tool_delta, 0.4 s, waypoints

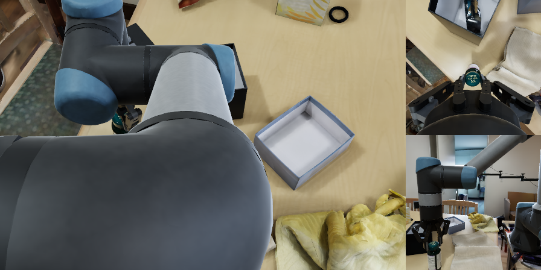R -142 686 453, 0 100 1, 58 1 -81, 37. Camera 796, 1 86 51, 100 -1 0

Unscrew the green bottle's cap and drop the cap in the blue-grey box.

R499502484499500464463
